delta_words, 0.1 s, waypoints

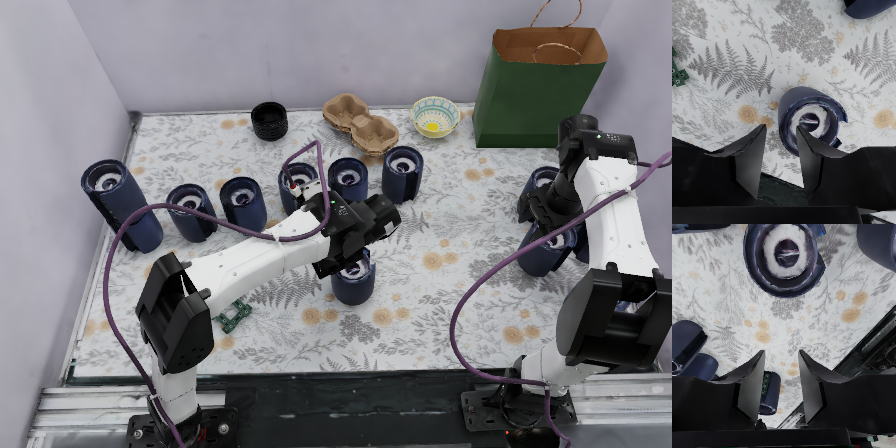R 340 771 479, 13 98 17, 31 12 -94, 35. L -32 806 437, -23 83 50, 88 -4 47, 34. Camera 952, -2 84 54, 100 3 0

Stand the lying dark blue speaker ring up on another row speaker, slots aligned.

R right 32 down 6 near 12 tipnear 4 cw 5 tipleft 2 open 1 L down 1 near 1 tipnear 1 open 1
